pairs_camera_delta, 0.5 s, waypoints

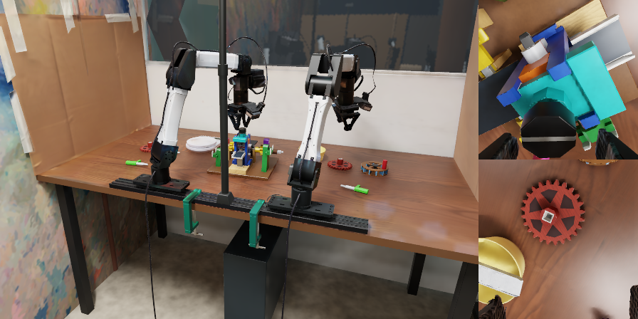R 413 -141 1389, 11 83 54, 14 53 -84, 67. L 8 -133 1403, 1 93 38, -73 27 -63, 48. Camera 575, 0 -93 -36

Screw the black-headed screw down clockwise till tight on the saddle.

R: position x=+0 y=+0 z=+0 rotation rx=+0.0 ry=+0.0 rz=+0.0 grip=+1 | L: position x=+5 y=+9 z=+7 rotation rx=-0.8 ry=-3.0 rz=-0.4 grip=-1
